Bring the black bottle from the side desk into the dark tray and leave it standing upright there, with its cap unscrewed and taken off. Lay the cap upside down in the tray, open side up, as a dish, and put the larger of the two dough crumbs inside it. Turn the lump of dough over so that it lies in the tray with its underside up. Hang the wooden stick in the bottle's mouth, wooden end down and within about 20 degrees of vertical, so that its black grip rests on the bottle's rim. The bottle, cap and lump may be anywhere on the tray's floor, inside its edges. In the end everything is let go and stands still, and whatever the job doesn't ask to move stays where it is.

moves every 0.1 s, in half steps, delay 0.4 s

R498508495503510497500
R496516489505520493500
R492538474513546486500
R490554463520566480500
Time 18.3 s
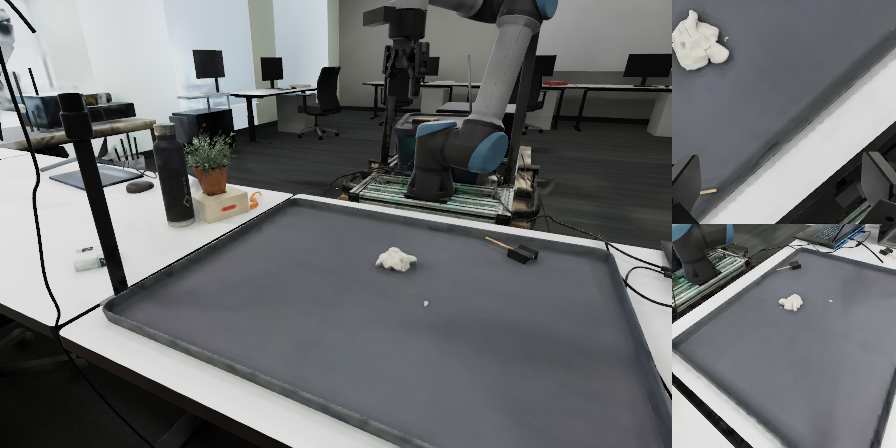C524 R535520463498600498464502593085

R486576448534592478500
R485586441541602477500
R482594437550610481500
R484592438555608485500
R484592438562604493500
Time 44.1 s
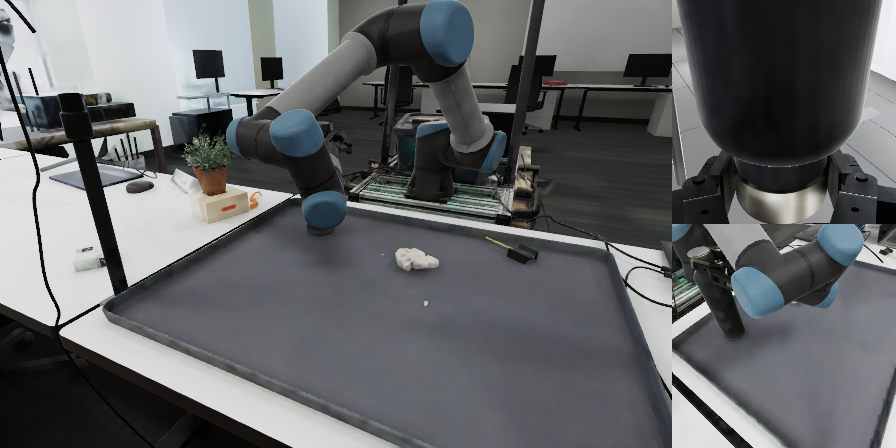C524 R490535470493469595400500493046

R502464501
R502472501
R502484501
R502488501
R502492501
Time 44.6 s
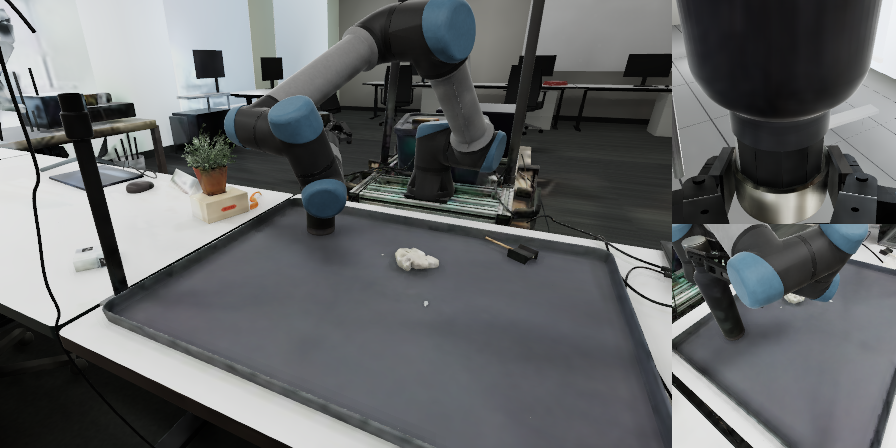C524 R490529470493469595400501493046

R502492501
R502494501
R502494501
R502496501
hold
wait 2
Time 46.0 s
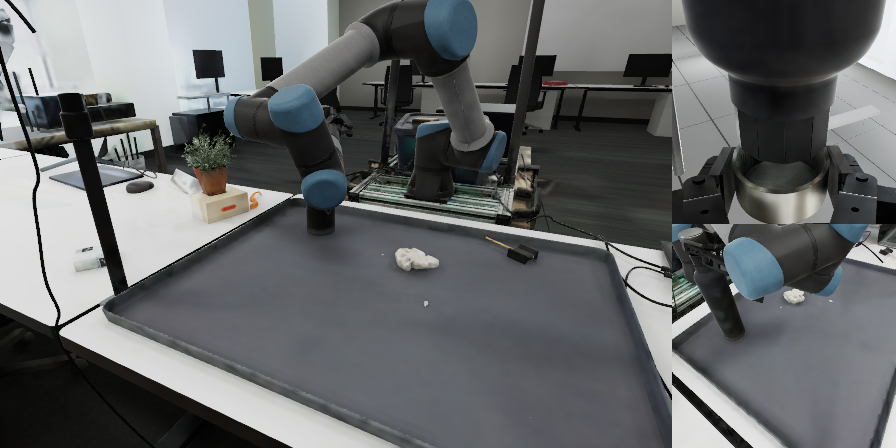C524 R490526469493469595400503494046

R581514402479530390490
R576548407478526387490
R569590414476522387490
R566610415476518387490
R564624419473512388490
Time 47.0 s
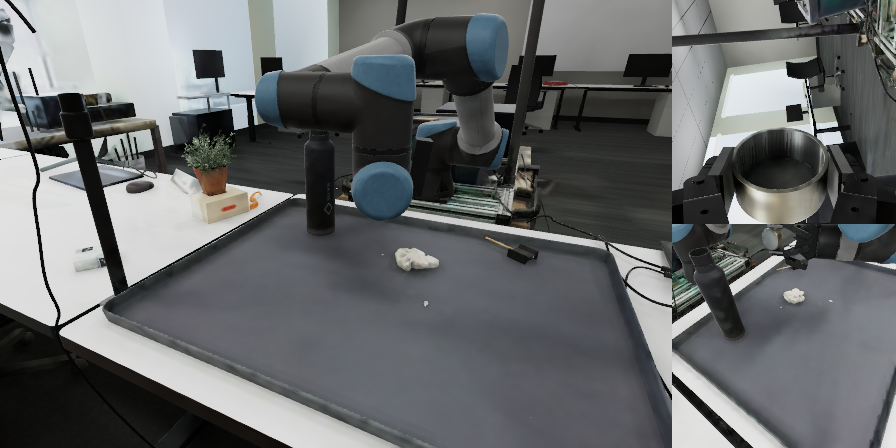C524 R520539434506500600497600500046

R566624420464488390490
R564626419463486392490
R558622427465482401490
R553620436468482414490
R534604463481488448490
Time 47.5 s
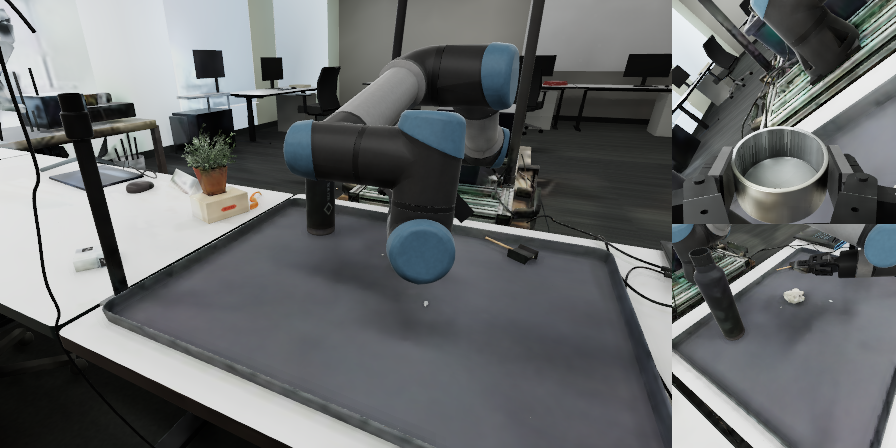C524 R535565416513518597574563478046

R517592481491494476490
R503562497
R502542501
R501520503
R501514503
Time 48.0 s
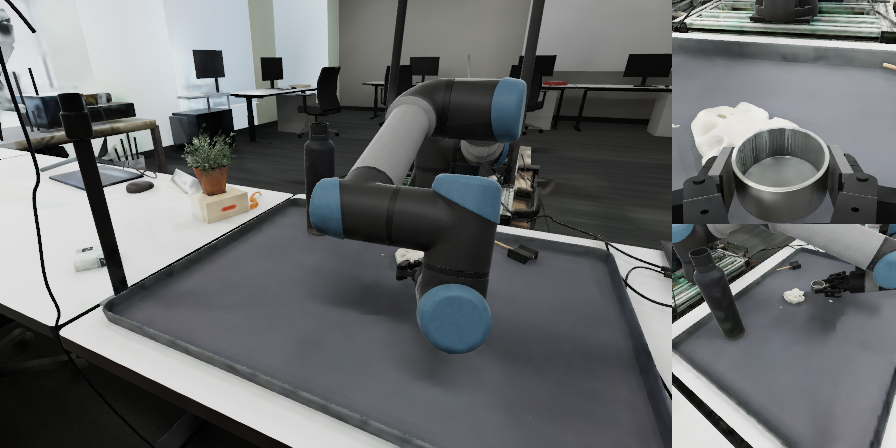C524 R545589403518531593598501481046

R502510501
R502510501
R502510501
R500508500
hold
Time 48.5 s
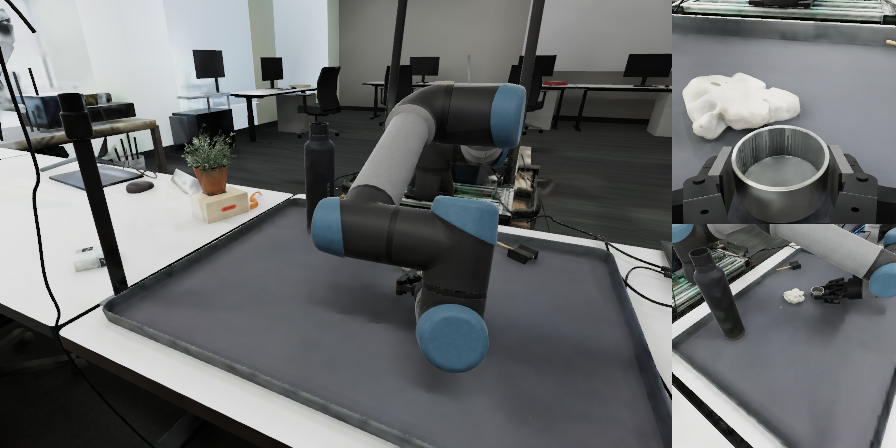C524 R545595402518532593598500481046

hold
hold
hold
R502500501501500498518
R502500501501500498518
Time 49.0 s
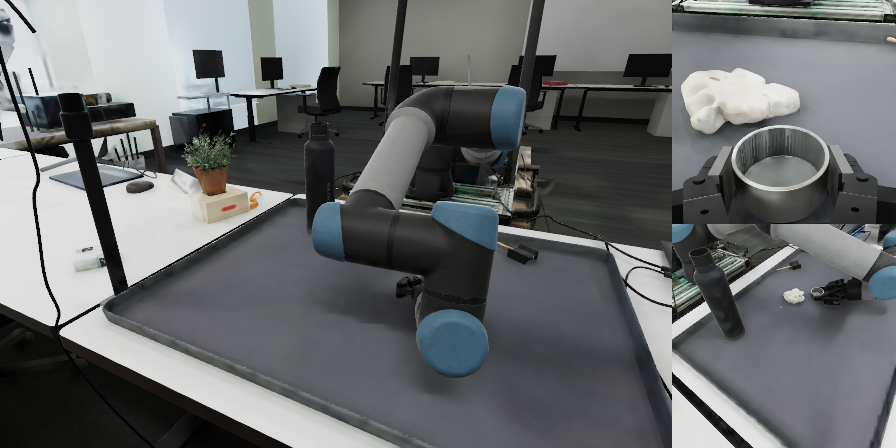C524 R546596403518531593598500481046

R502500501500500500518
R500500500500500500513
R500482500
R498462499
R496456494483502508500
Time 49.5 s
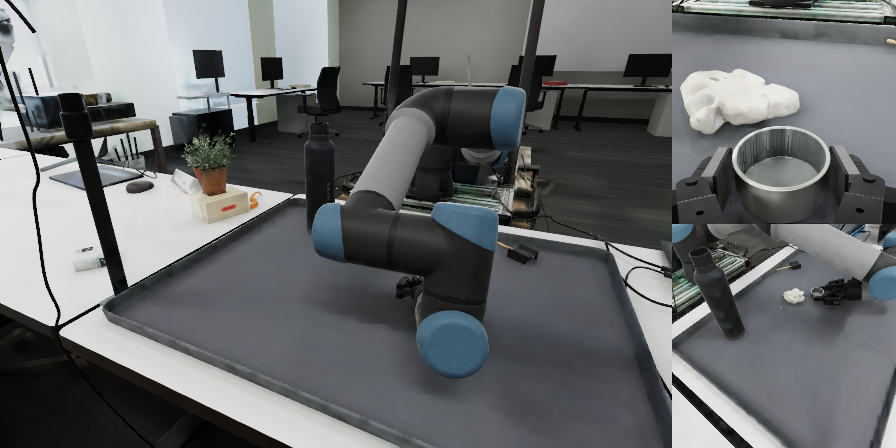C524 R546596403518531593598500481057

R493458486465504515500
R488466477444506523500
R485474474437508524500
R484480473431510526500
R484482473430512524500
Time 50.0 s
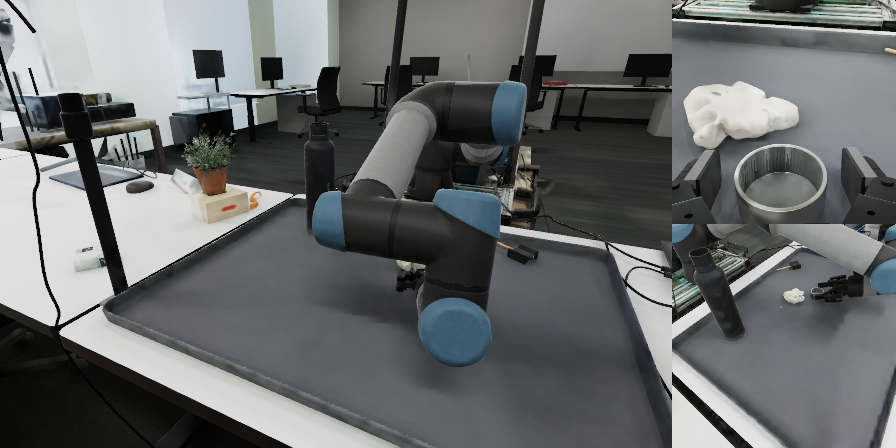C524 R546592402518535592598501481064

R484480471430512524500
R484480471431514522500
R484478471432514520500
R484480473431516518500
R485480476436514515500
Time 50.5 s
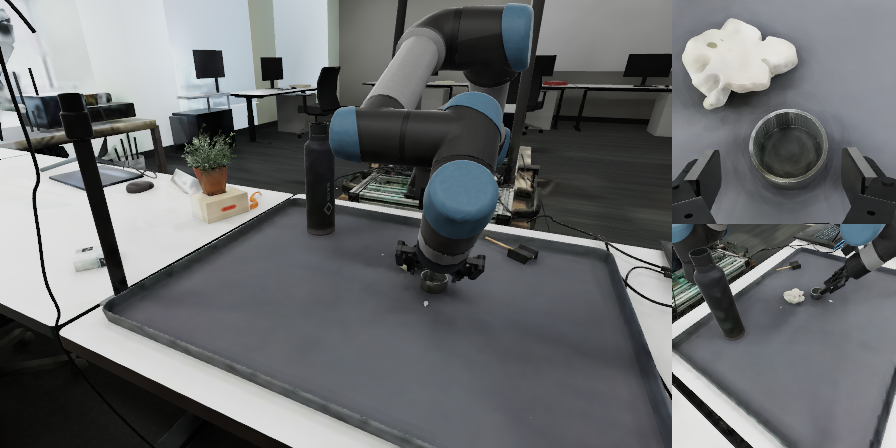C524 R543589396512577562596507473064

R487482479444514512500
R489484486464508508500
R492488492476506505500
R495490498488502503500
R497494501493502501500
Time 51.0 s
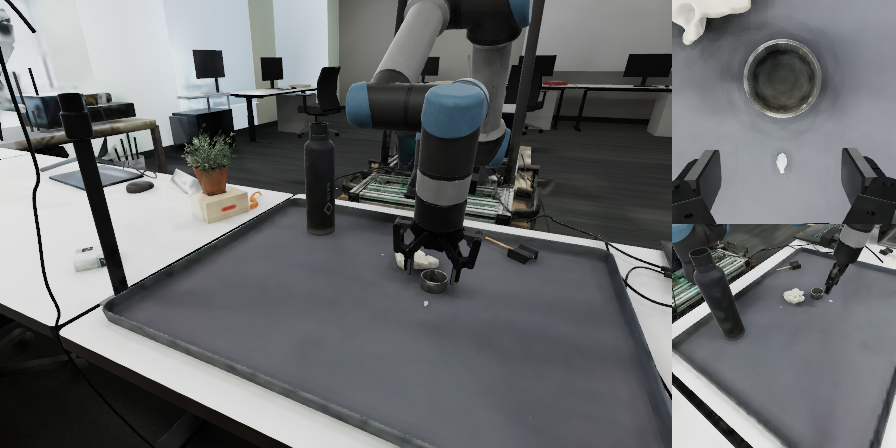C524 R540586390503599515591503460064

R497494503
R497494503
R497494501
R497494501
R497496501
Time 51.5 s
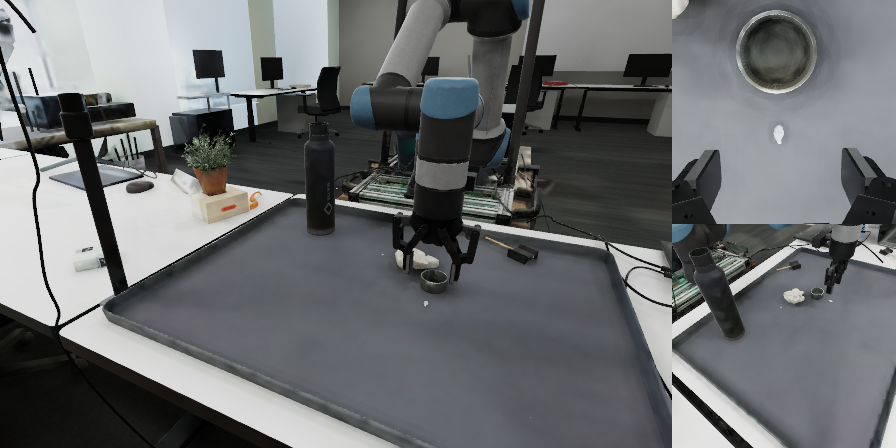C524 R540585388500600500590500457064

hold
hold
hold
hold
R500504500500500500460
R500510500500500500460
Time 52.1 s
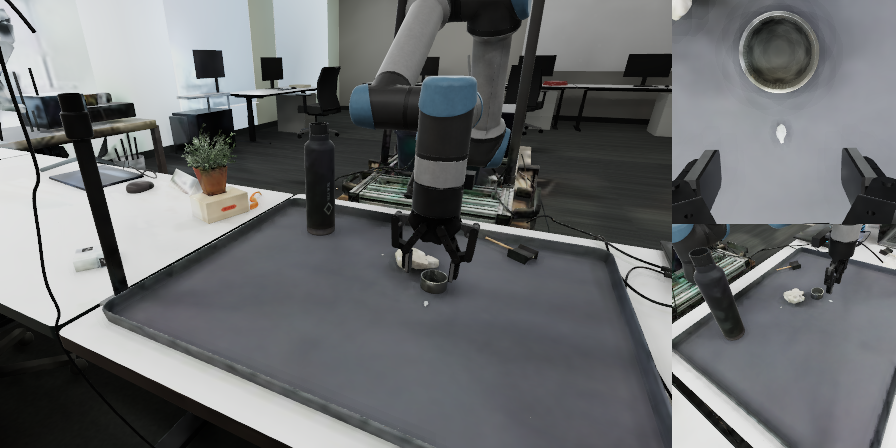C524 R539584388500600500590500457064

R500524500500500500460
R500538500502500501475
R500554500502500501490
R500562500
R502556501
R502542501
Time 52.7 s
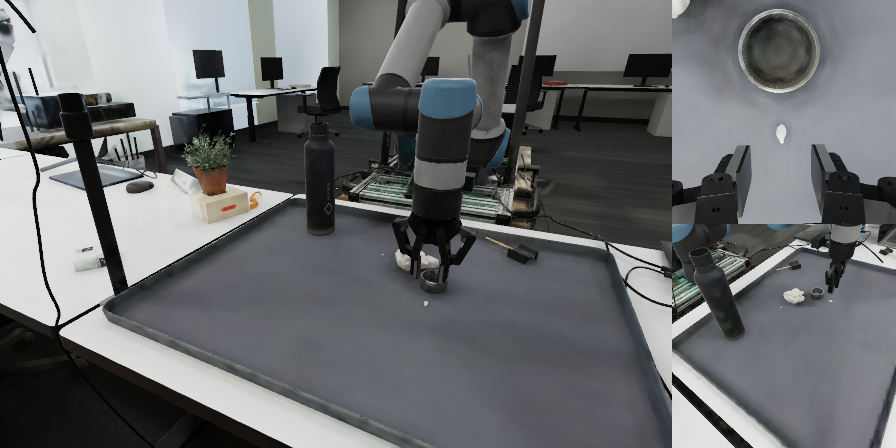C524 R539586388500600500590500457028

R502528501
R504522502
R504516502
R503512503
R502508501
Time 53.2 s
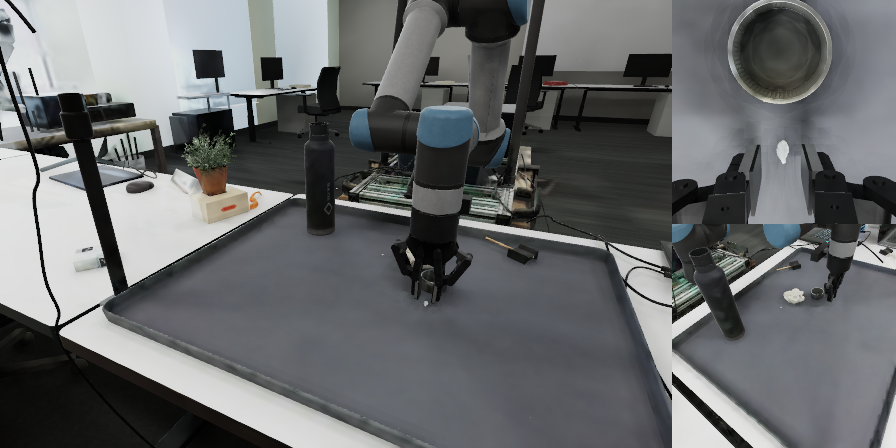C524 R539595388499600500590500456023

R502508501
R502508501
R502508501
R502506501
hold
hold
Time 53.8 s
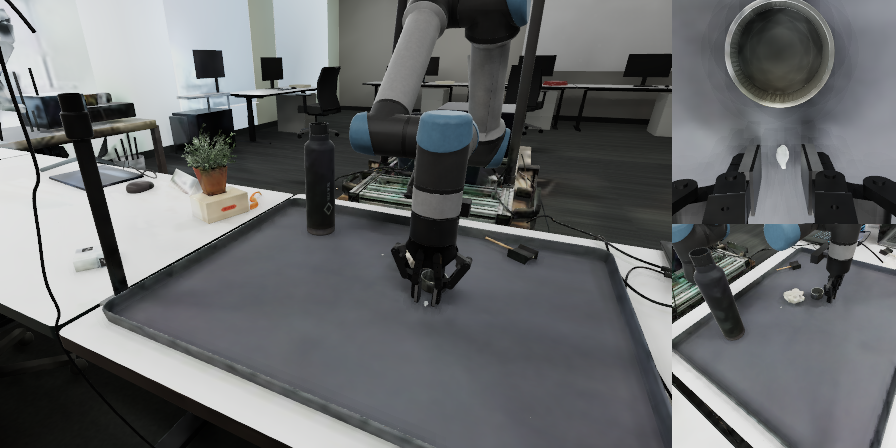C524 R539596388500600500590500456023

hold
hold
R500500500500500500477
R501500498500500500477
R501500498500500500478
R500500500500500500493
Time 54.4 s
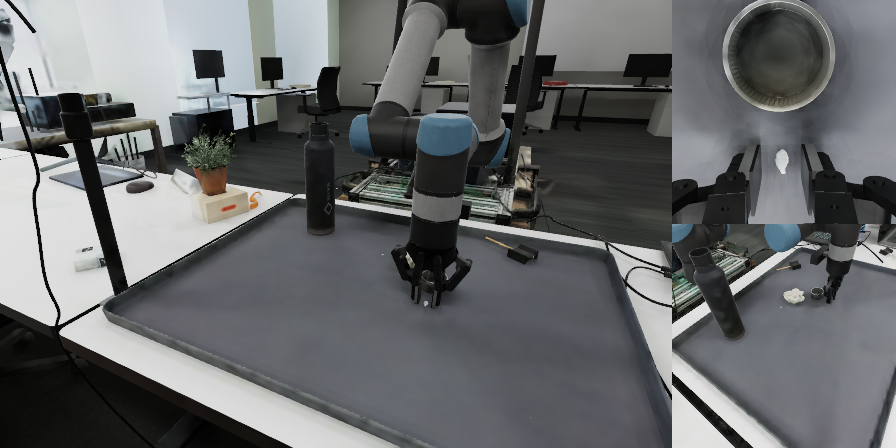C524 R539597388500600500590500456023

R499490502500500500494
R499480502500500500494
R501458503500500500494
R501440503
R519448541
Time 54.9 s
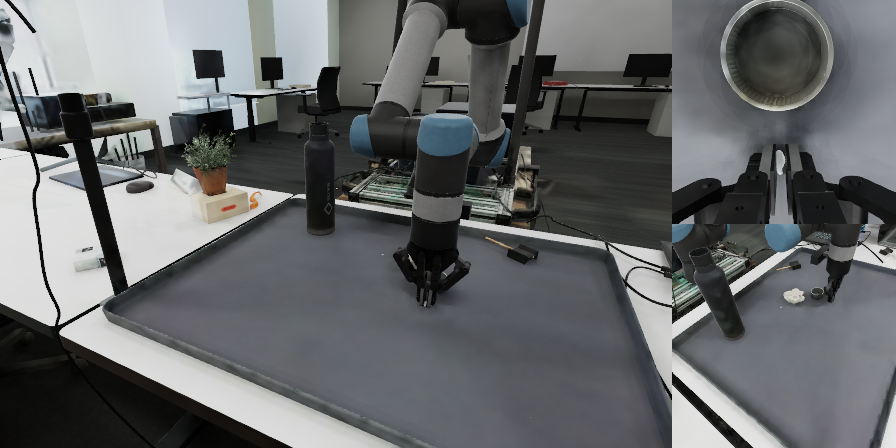C524 R539597388500600500590500457006

R537468580
R538496582
R523508552
R507520518
R501522507
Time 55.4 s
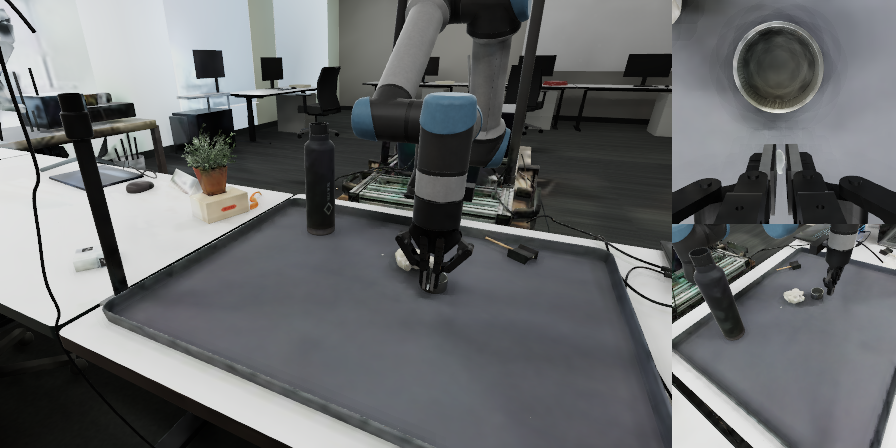C524 R541590392500600501590500457006

R498518499
R500514500
R499506502
hold
hold
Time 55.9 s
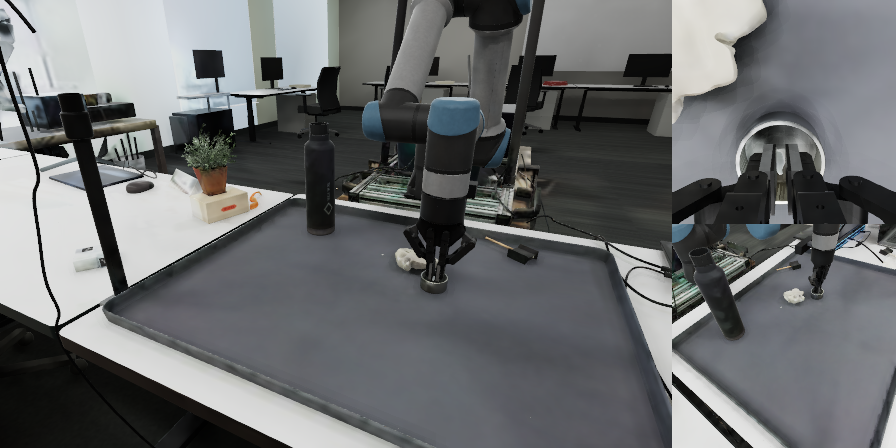C524 R546593401500600501590500457006

hold
R500502500500500500514
R500500500500500500508
R500480500500500500508
R498460499
R540454513511482505500
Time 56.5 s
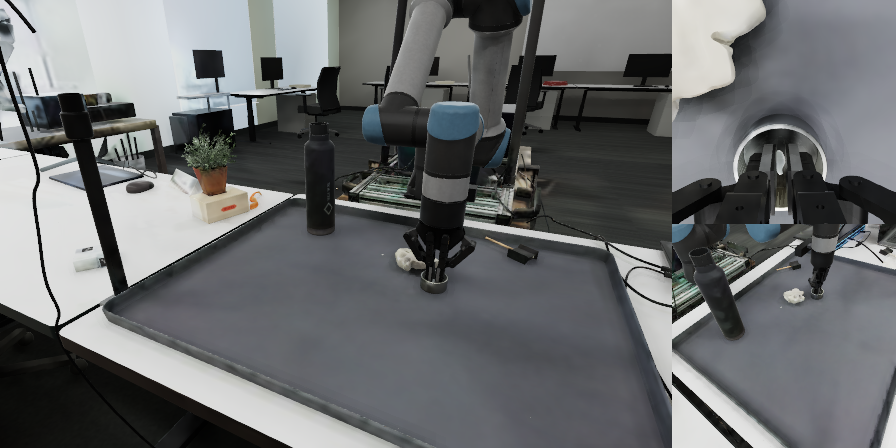C524 R546594401500600500590500457006

R579462524521462512500
R624472537536442514500
R632478537538438513500
R642480539544436509500
R642484541545436507500
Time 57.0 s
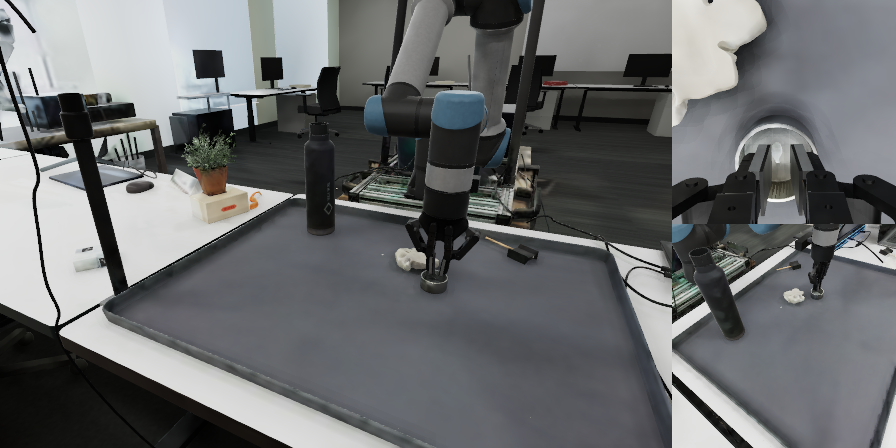C524 R549590403498600505592503462013

R642486541549438502500
R642488541551438499500
R627488534548448495500
R614488533542454494500
R578492521530470496500
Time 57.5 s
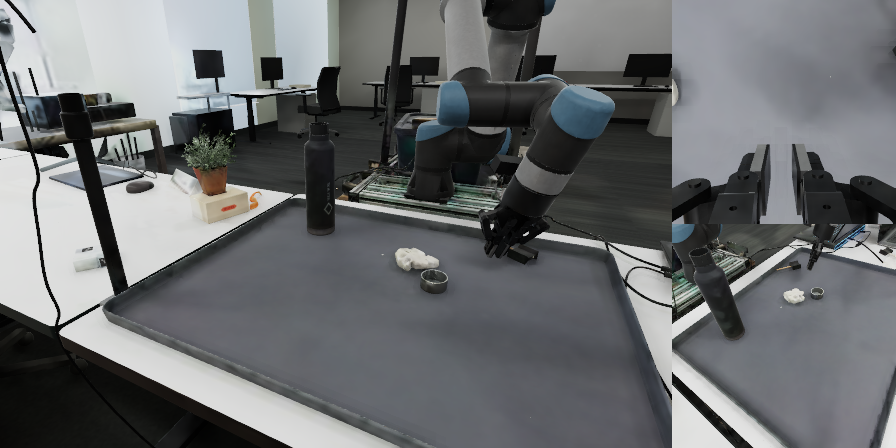C524 R579586413482593532598515512013

R554496515521478496500
R523498503510492498500
R513500501
hold
hold
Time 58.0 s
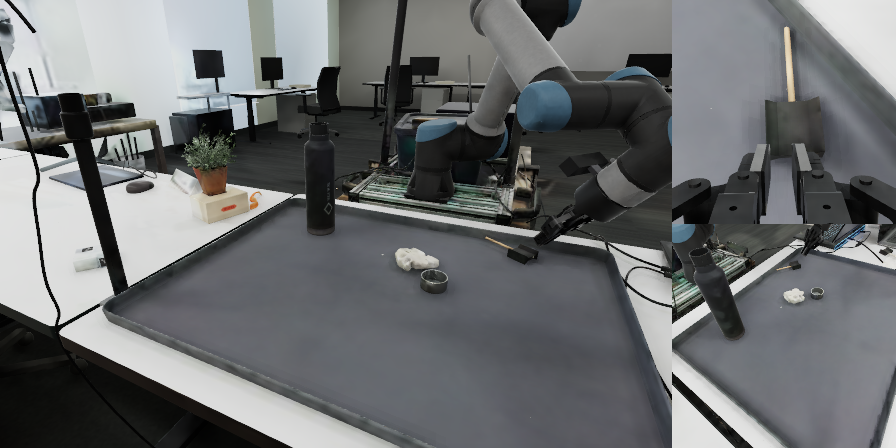C524 R604583420469580552587502549013

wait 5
R498504504500500500540
R497508507500500500540
R491520516500500500540
R487526520500500500539
R478536530500500500528
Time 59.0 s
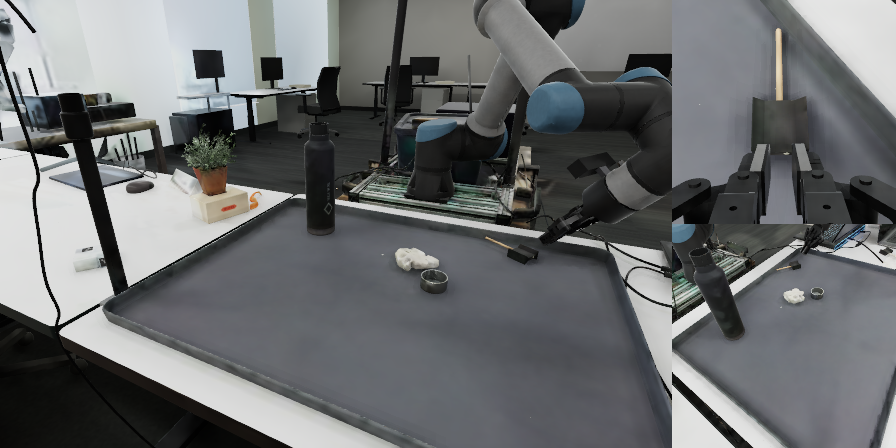C524 R606583421469579553586500551014

R476538533500500500516
R476538533
R479532528
R483522519
R488514512
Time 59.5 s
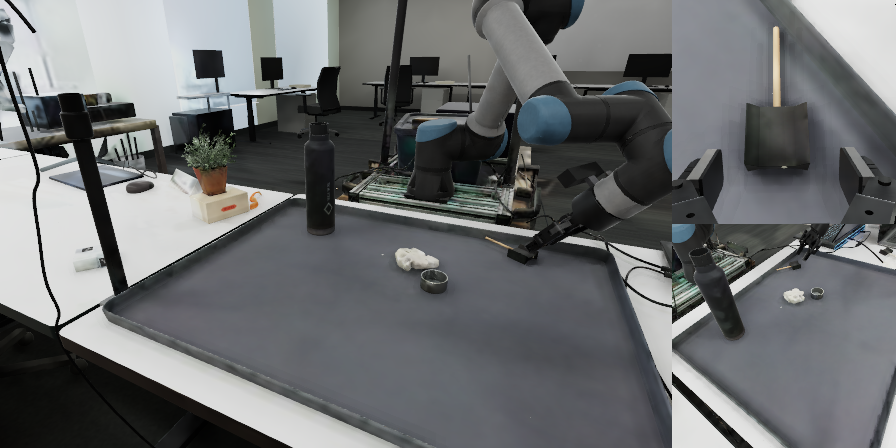C524 R604590425469578554586499551064

R493504506
R494500504
R496496500
R496496500
R496496500
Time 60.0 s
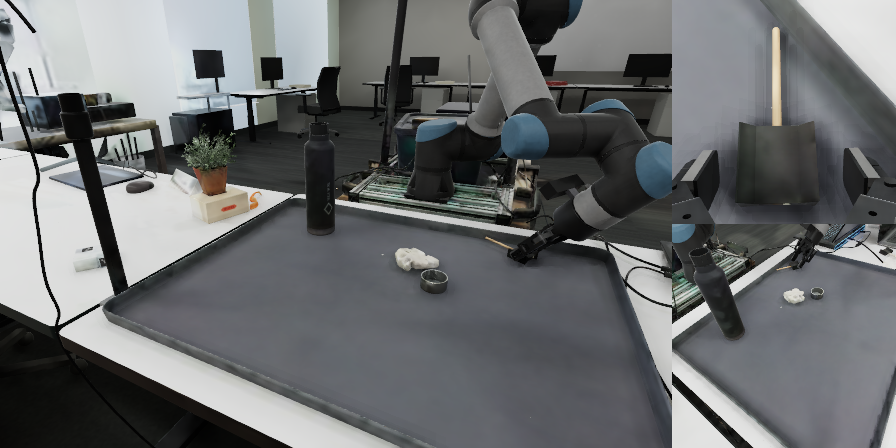C524 R601596430469578554586499551066

R496496500
R496496498
hold
hold
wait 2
R500500500498500499460
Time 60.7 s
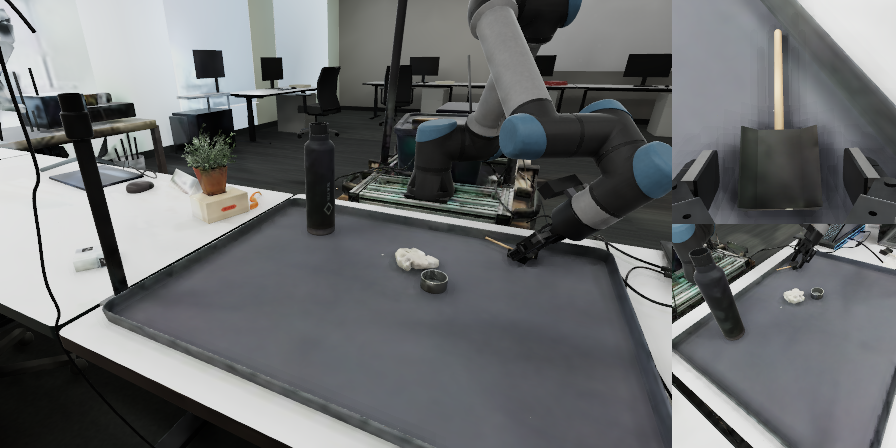C524 R600596430469578554586499551066

R502500501500500500460
R502500501500500500460
R502500501500500500460
R500502500500500500461
R502502501500500500461
R500478500500500500461
R500456500
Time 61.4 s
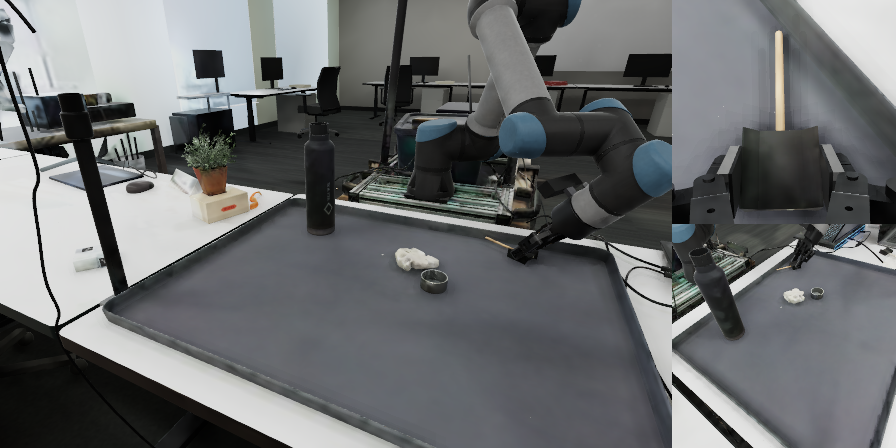C524 R600596430469579553586499551039

R469424510491516516490
R441410520484530530490
R405402532473548547490
R392404535468554553490
R379406541463560558490
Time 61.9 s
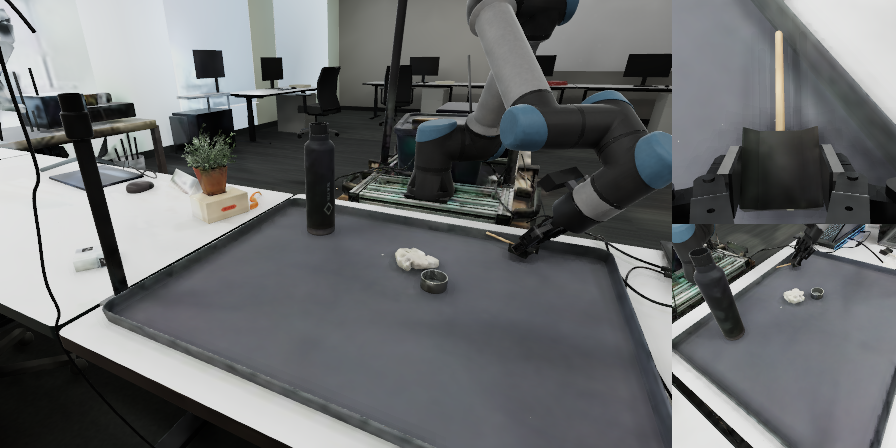C524 R600591430469579553586500550039

R379404541461560557490
R378404542460560555490
R380404543458560556490
R380406543456558555490
R380406543454558554490
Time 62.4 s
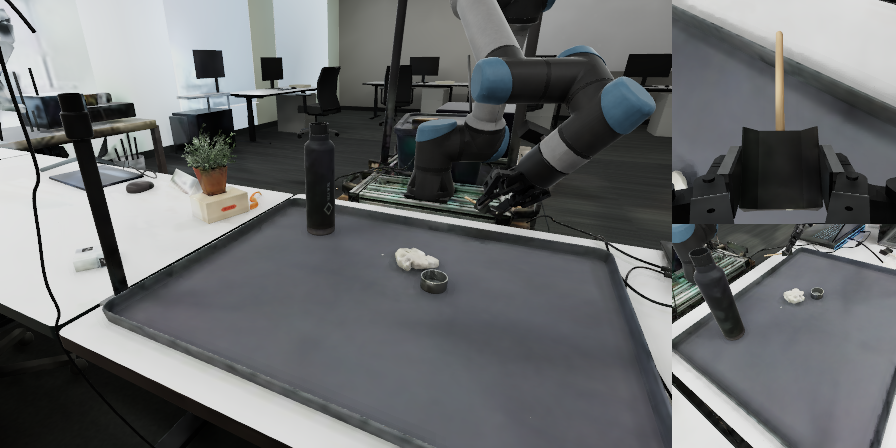C524 R578570437459577550590541511039

R380406543452556553490
R381406541451556552490
R381406541449554552490
R381406541447554551490
R380406543445554550490
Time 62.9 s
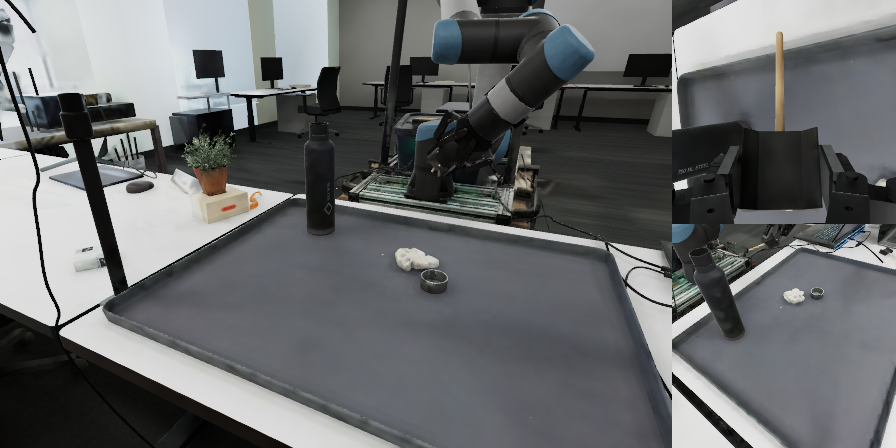C524 R551549446449573545558568456039

R382408544443552549490
R380408543442550547490
R380408543440550546490
R391414539445546541490
R403422536448540538490
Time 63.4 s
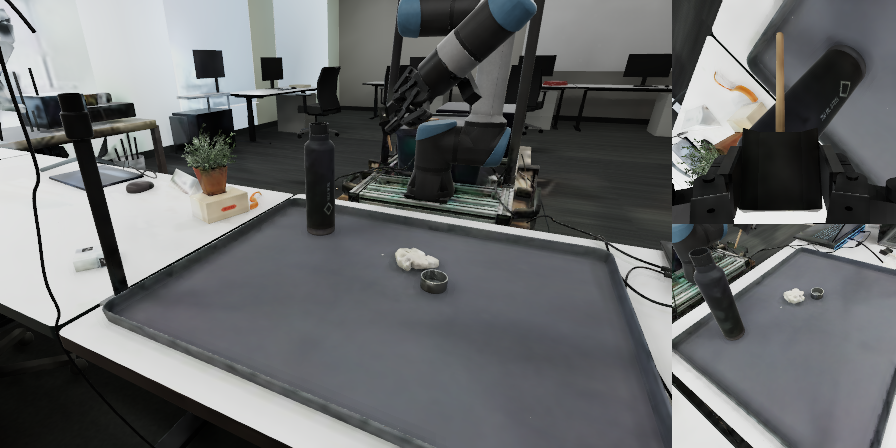C524 R524528455439568540504554416039

R434446525464526526490
R453462516475518517490
R482484507490508507490
R492490503494504504490
R500498500
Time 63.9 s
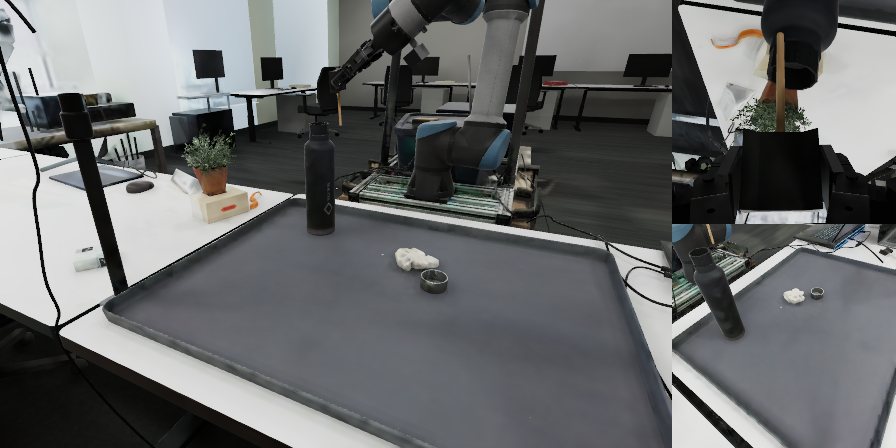C524 R500509464430563535462509408039

hold
hold
hold
R483506510
R466510518501500498490
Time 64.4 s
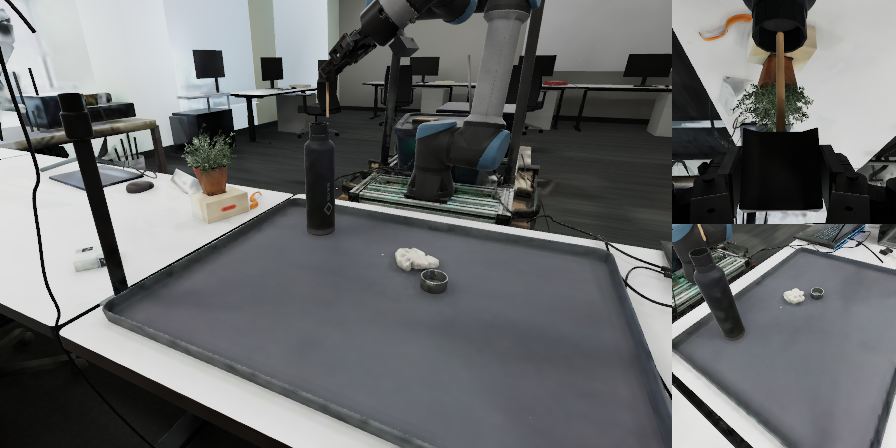C524 R496505465429562534457500410039

R464538517
R477562512
R491586505
R497590503
R499580497
R501568498
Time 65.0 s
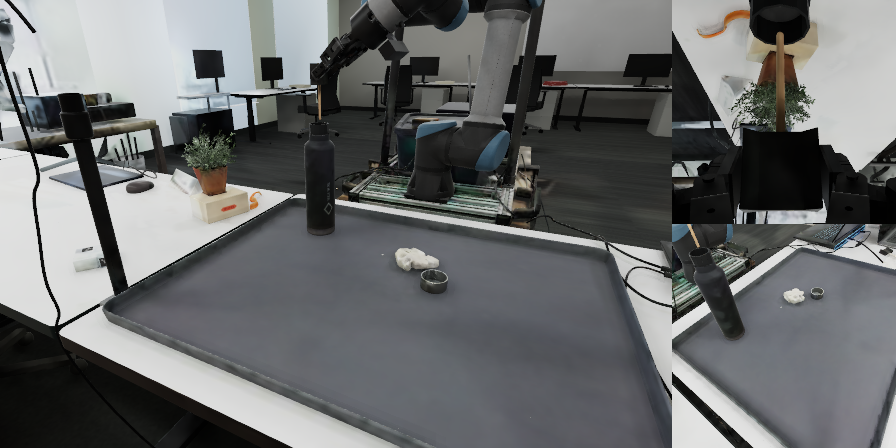C524 R491509468429562534457500410039

R501542498
R500528500
R499512497
R501508498
R501504498
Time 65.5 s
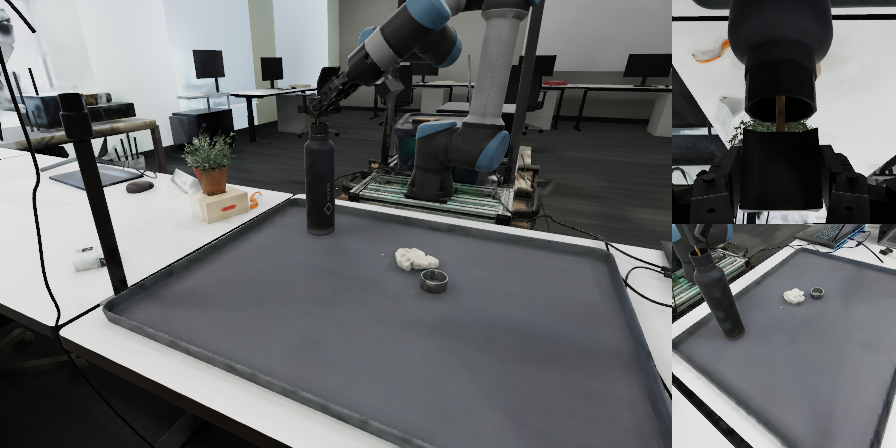C524 R491525468429562534456500410039

hold
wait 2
R500504500501500498533
R500504500501500498533
R500502500500500500533
R500500500500500500526
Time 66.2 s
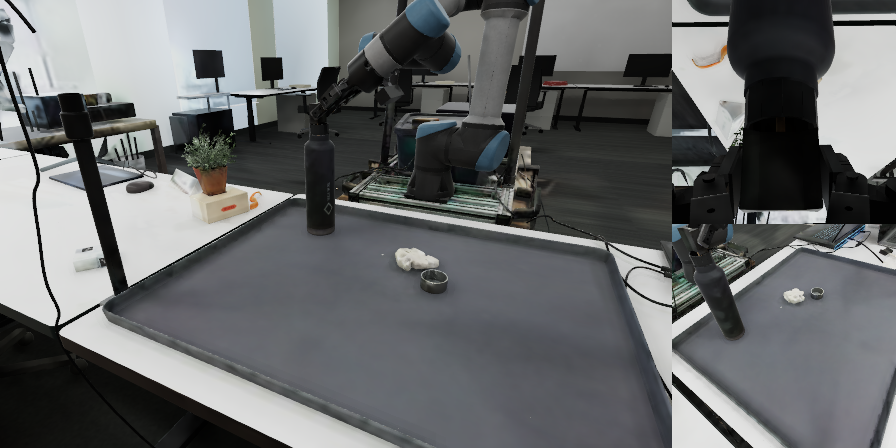C524 R491527468429562534456500410039

R503494497500500500514
R509490495
R521474487
R531462485
R545444478
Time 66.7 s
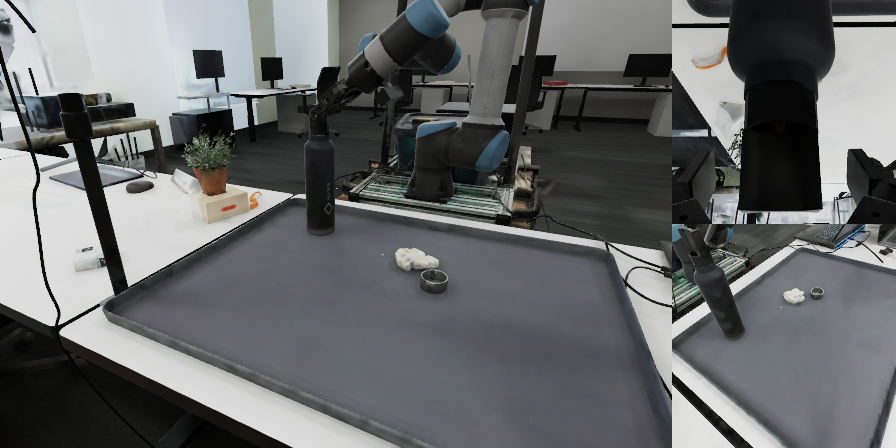C524 R491528468430562535456501410071

R553438475
R550438476
R542446479
R528460486
R520470489
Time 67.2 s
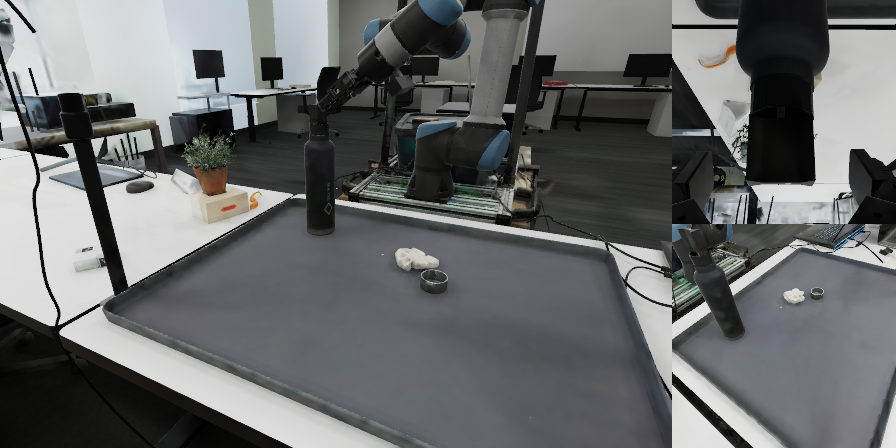C524 R497522465430563535456502410072

R508484497
R504488500
R502492501
R502492501
R500494500
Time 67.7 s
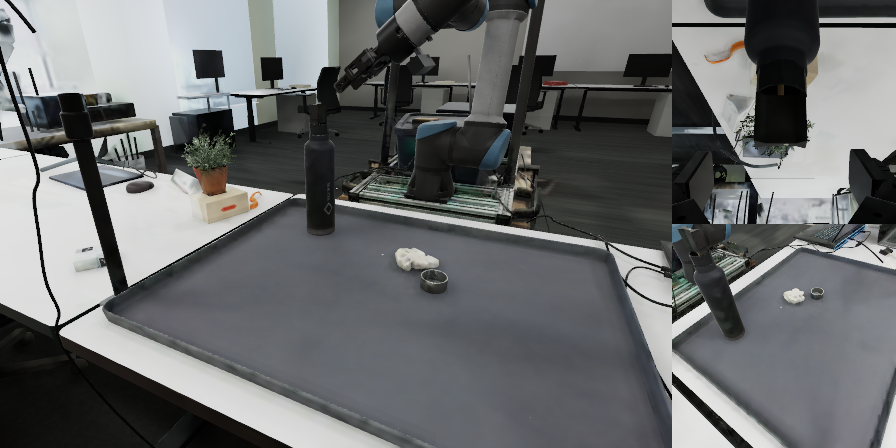C524 R504513461430563535456502410072

R500494500
R500496500
hold
hold
hold
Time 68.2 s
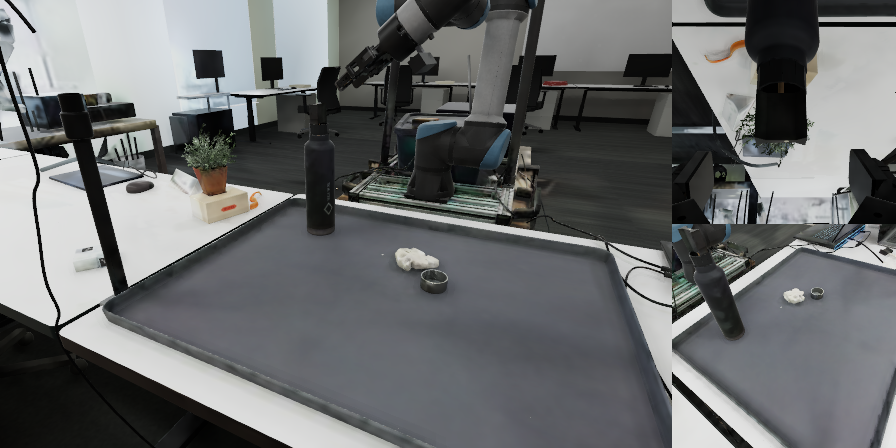C524 R505513461430562535456501410072

hold
hold
hold
hold
hold
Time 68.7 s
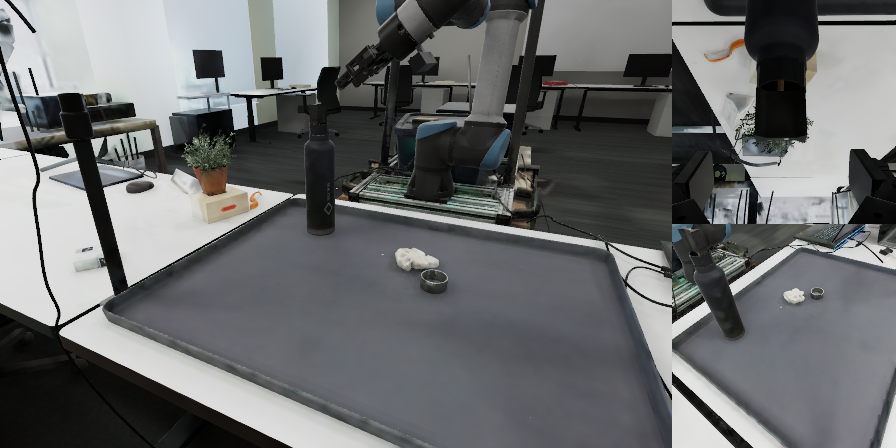C524 R505512461430562535456501410072

hold
hold
hold
hold
hold
